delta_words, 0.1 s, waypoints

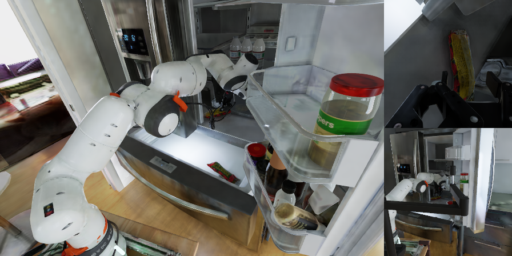R 104 512 931, -33 83 45, -4 -48 87, 62. Camera 862, -6 57 82, 99 11 0

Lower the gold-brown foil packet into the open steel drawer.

R left 10 down 42 away 28 tipaway 1 ccw 4 tipright 2 close 1
